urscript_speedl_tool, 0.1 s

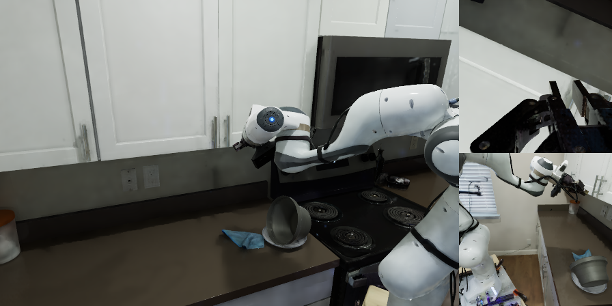R 60 298 1072, -14 44 89, -82 45 -35, 21. Camera 794, 0 30 95, 100 0 0

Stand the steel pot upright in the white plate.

speedl(in_tool([0.079, 0.005, 0.020, 0.11, 0.04, -0.13]), a=5)
rq_move(192)
